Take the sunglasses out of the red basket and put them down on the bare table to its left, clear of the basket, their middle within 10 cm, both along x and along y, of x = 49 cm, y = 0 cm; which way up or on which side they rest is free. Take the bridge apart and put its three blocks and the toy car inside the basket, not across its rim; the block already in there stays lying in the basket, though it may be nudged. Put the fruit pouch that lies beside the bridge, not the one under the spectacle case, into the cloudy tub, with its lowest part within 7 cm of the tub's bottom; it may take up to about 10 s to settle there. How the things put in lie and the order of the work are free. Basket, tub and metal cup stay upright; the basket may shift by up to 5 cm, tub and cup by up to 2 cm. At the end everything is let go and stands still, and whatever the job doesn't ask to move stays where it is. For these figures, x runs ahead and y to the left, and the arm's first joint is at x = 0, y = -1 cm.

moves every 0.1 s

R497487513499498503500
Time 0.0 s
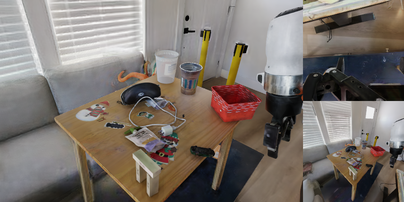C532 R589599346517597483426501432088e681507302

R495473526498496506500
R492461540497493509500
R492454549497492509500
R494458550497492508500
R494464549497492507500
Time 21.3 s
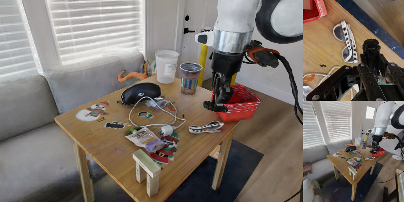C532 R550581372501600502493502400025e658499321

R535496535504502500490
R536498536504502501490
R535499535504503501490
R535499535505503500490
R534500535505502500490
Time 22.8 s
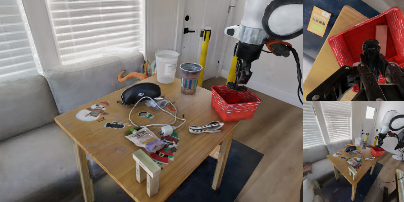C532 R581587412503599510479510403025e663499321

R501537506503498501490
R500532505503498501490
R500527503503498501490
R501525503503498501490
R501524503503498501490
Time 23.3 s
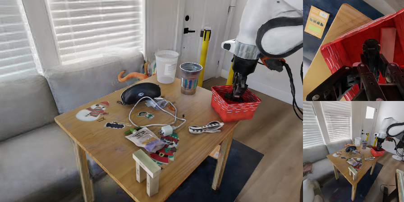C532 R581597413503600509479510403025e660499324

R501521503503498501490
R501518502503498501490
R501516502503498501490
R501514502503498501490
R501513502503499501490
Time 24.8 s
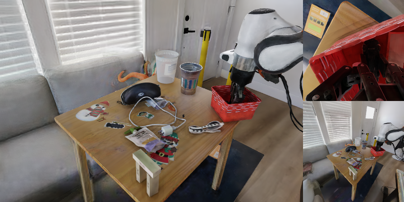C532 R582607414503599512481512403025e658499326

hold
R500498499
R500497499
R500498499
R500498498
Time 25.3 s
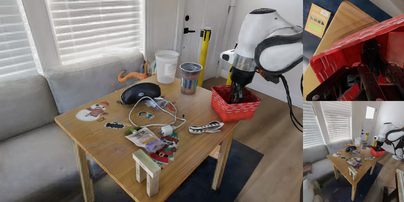C532 R582606414502599512481512403025e658499325

R501499498
hold
hold
hold
hold
hold
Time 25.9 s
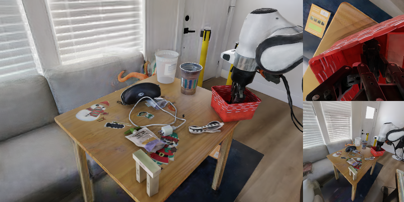C532 R582606413502599512480512403025e659499325

R499500500500500500514
R499500500500500500510
R499500500500500500510
hold
R499477497
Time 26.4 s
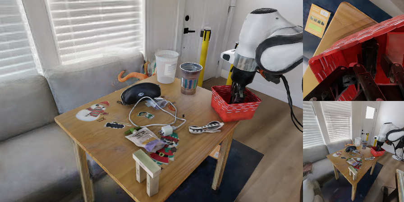C532 R582606413502599512480513403035e660499324

R499454495
R497433491
R494421487
R484438478499502500500
R475459471498505500500
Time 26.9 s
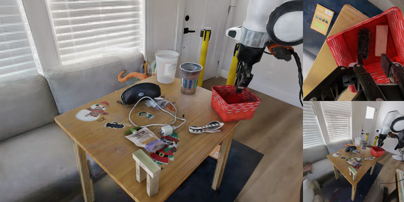C532 R580584410502599514479514403035e666500319

R467479466497508500500
R462492463495509501500
R460498463495509501500
R460500464495509501500
R459500465495509500500
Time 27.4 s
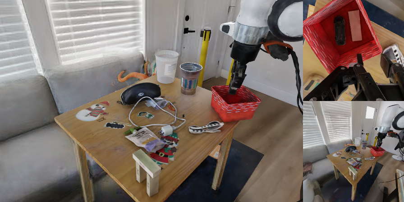C532 R569580396502599514469514406035e665500318

R458500465494509500505
R457500465494509500505
R457500465494509501500
R457501465494509500500
R457501464494510500500
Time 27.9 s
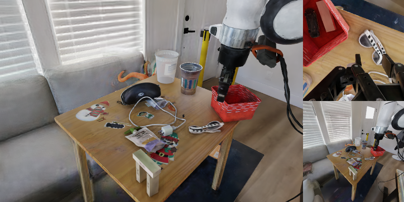C532 R556580384502599512458511410040e660499319

R457501463494509500500
R457501463494509500500
R457501463494509500500
R457501463494509500500
R457501462494509500500
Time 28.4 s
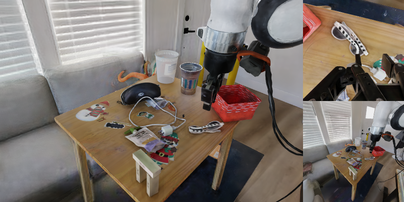C532 R544579372501599510449509415040e655499320

R457501462494509500500
R457501462494509499500
R457501461493509499506
R456502461493509499506
R456502461493509499500
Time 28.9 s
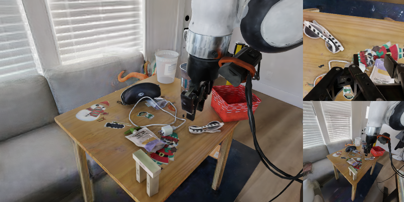C532 R530578358500600509438507422046e646499323

R457502461493509499500
R457502460493509499500
R457502460493509499500
R457503460493509499500
R456503460493509499500
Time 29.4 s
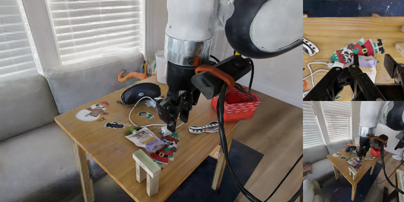C532 R517578345499600507429504429046e637500325

R458503462493509499500
R468503472494506498500
R471503476494505498500
R474503479495505498500
R476503480496504498500
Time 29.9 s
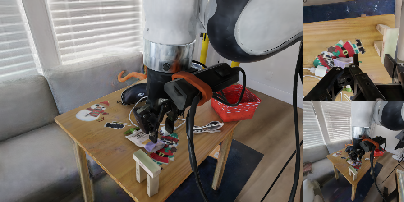C532 R507577335498600504423501436046e628502327

R478503481496503498500
R481504484497503498500
R483504487497502497500
R485504489497502497500
R486504490497501498500
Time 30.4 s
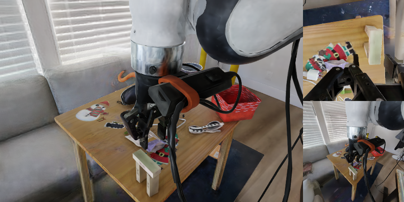C532 R503577331498600502421500439046e624503327

R486504491497501498500
R487504490498501498500
R489504491498501498500
R491504493498500497500
R493505495498500497500
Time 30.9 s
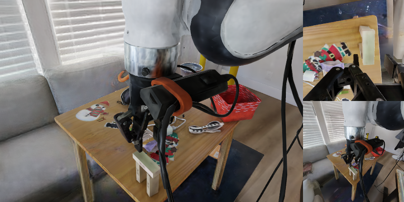C532 R500577328498600502420500440046e622504327

R494505497498500497500
R494505497498500498500
R495505497498499498500
R495504497
R497503498
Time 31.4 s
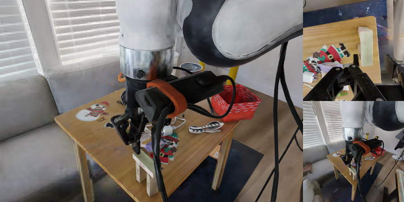C532 R499578328500600501420500440046e620505328

R498501499
hold
hold
R502499501
R502499501
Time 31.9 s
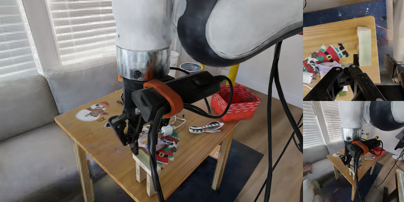C532 R498578328500600500420500440046e619506328

R502500500
R502500500
R502500499
R502500500
R502500500
R501514501500497500500
R501529502500494500500
R500536503500493500500
R498538503500494501500
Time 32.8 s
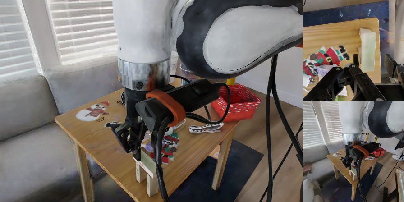C532 R499584328501600500423501437046e618506329

R496533502500496501500
R496528502
R496518501500499502460
R496511502500499502460
R496505502500499503460
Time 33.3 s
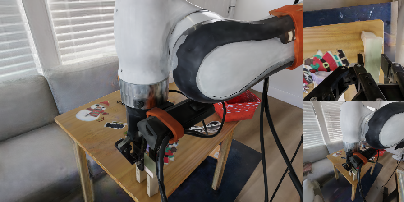C532 R499592328502600500424501435029e617507329

R495503502501499503467
R496503501501499502476
R497503501501499502476
R497503501501500502476
R498503501
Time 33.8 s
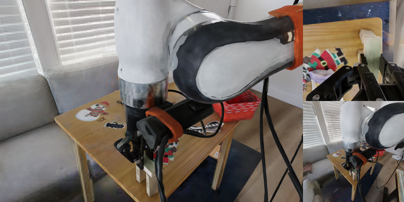C532 R498592328500600500424500435024e617506329

R500491501
R502479501
R503467501
R504455501
R504461501
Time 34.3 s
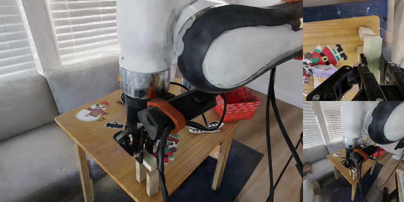C532 R498585329498600501424499435024e619506329

R504472500
R503485499
R503492499499500497490
R503493498499500497490
R502493498499500497490
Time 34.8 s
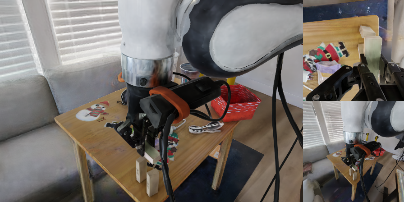C532 R499581329498600501424499435024e620505328

R500494498
R499496498
R498499498
R497501498
R498502498
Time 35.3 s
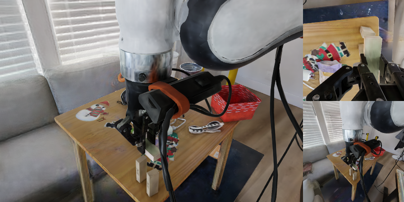C532 R499580329500600501424501435024e619505328

R499501499
hold
hold
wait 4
R512500511499497501490
R522500521498495501490
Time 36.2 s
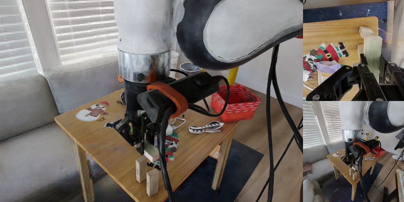C532 R499580329500600499425500434024e620505329

R531500530498493502490
R538500536498493502490
R541500537498492503490
R541501535499492504490
R540503533499492505490
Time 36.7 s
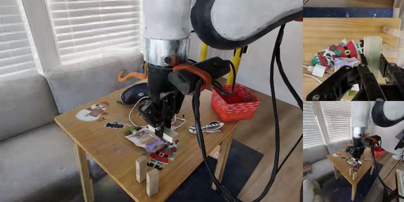C532 R510579342501600494432496427024e628502329

R540504532499493505490
R541504533499492505490
R541504534499492504490
R540504534499492504490
R539504534499493504490
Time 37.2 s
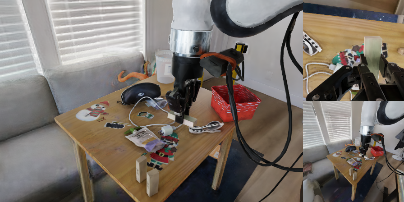C532 R523579355499600490440492420024e639500327

R539504534499493504490
R539505533499493504490
R539504532499492504490
R539504532499492504490
R539504531499492504490
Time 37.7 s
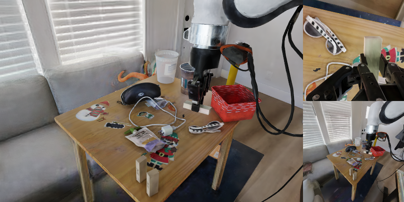C532 R534579367497599487448487415024e645499326

R539504531499492503490
R540504531499492503490
R539503530499493502490
R539503530499493502490
R539503530498492502490
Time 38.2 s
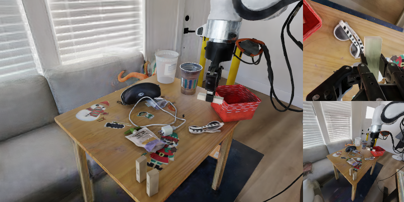C532 R548579382496599483459483411024e650499326

R538503529498492502490
R538503530498492502490
R538503530498492502490
R537503530498492502490
R537502531499492502490
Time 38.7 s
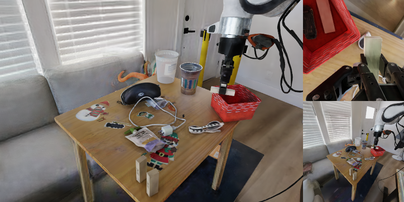C532 R562580394495598479469478407024e652499327

R537501532499492502490
R536501533499492502490
R536503534499492501490
R536507535499491501490
R533510534499491500490
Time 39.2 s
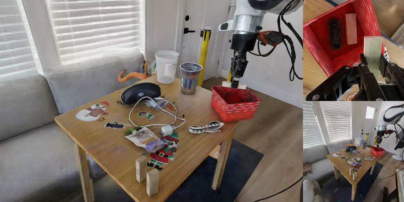C532 R574580404493597475479474406024e654499329

R523525523499494499490
R513537511500496498490
R506545502501498497490
R502537500502499498490
R501534497503500499490
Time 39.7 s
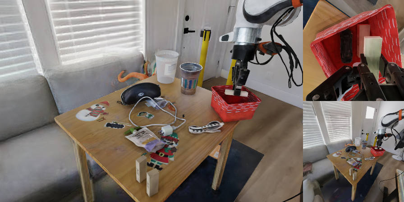C532 R580591408495596472484471406024e651499332

R500529496503500500490
R500527495504500500490
R500525495503500500490
R500522495503500500490
R499519496503500500490
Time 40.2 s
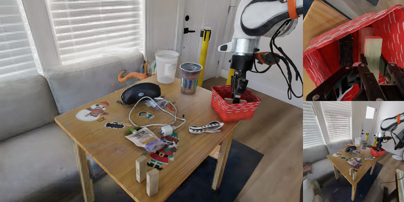C532 R580598406496596472484471406024e651499332

R499517497503500501490
R499516498503500501490
R499515498503500501490
R499515498503500501490
R498513498503501501490
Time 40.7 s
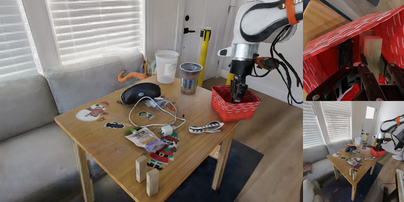C532 R580602405496596472484472405024e651499332

R498510499503501501490
R498508500503501501490
R499506501503500501490
R499506501503500500490
R500505500
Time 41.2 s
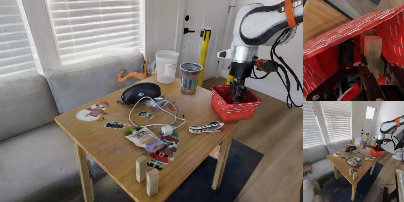C532 R579604405496596473484473405024e651499332

R501503500
R502501501
R503499501
R503498501
R503498501
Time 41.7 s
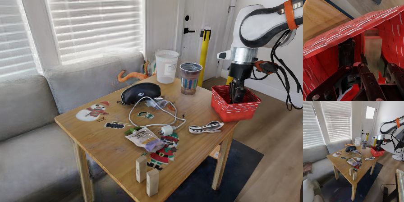C532 R579605405495596474484474405024e651499332

R502498500
R502499500
hold
hold
hold
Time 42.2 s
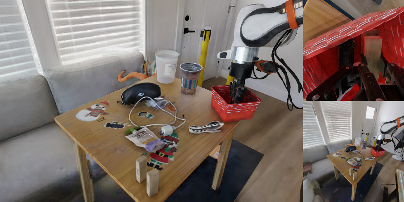C532 R579604405495597475484474405024e651499332

hold
hold
R500500499500501500514
R500500499500501500510
R500500499500500500510
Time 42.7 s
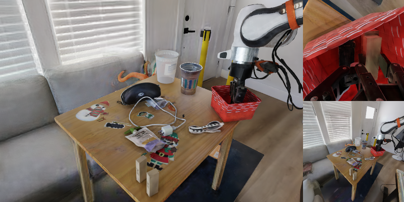C532 R580605405496597475484474405032e651499331

hold
R501477506
R502454512
R498434512500502500500
R493424510500503500500
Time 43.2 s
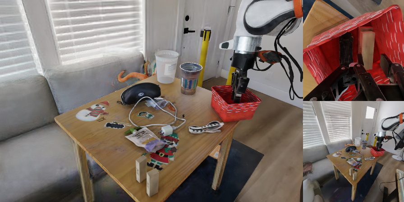C532 R580596406496597475483475405034e653499330

R483443495501506499500
R474467481501508498500
R468488470501509497500
R465498464501509496500
R465502463501509497500
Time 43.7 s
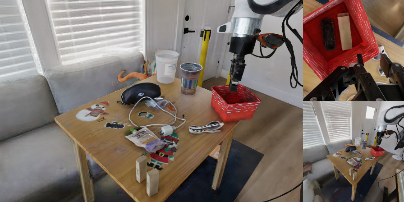C532 R572581400495598479473478406034e655499326

R466503464501510498500
R467503465502510500505
R466502465502511500505
R466502464502511501500
R465502463501511501500
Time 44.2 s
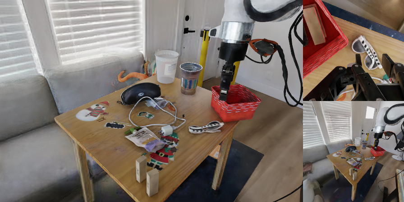C532 R558581386497599484460484410039e655499323

R464502462501510501500
R464502462500510501500
R463502462500511501500
R463502462500511501500
R463502462500511501500
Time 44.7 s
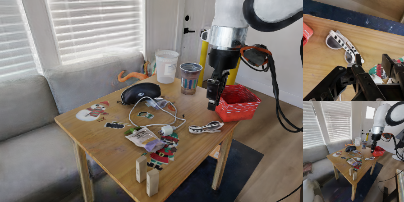C532 R547581372496599489448489415039e654499321

R462503462499511500505
R461504463499511500505
R459504464499510500500
R457503465499510499500
R456503465499510499500
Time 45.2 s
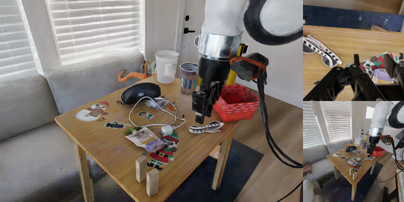C532 R536582357496600493437492423044e651499320

R456502466500510498500
R456503467500510498500
R455503468501510498500
R455503468501510498500
R455503468501510498500
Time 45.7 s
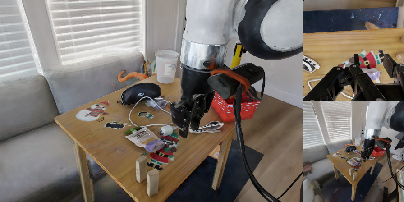C532 R525582345496600496428495431044e645499321

R455503467500510498500
R455504467500510498500
R462504474499508498500
R466504477499507497506
R470504481499506497506
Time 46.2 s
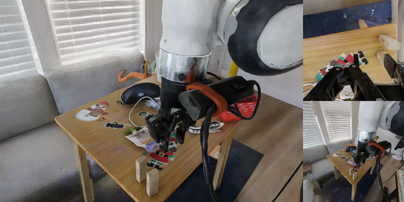C532 R513582332496600500419497441048e635500324

R473503482499505497500
R477503484499504496500
R481503486498503496500
R483503488498503496500
R485504490498502497500
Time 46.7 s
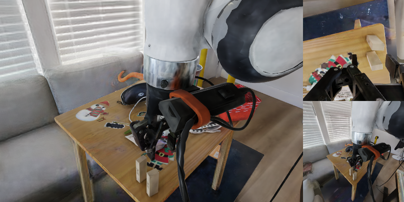C532 R507582327497600501416498445050e629502325

R486504491499502497500
R487504491499502497500
R488504491499502496500
R489504492498501496500
R491504495498501497500
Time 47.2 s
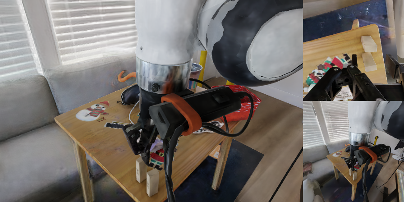C532 R504581324497600502415499447050e626503326

R493505497498500497500
R494505498498500497500
R495504498498500497500
R495504498498500497500
R495504498498499497500
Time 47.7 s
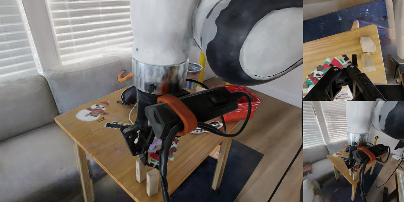C532 R504582324499600501415499448050e625503327

R496503499
R497502499
hold
hold
R502498501
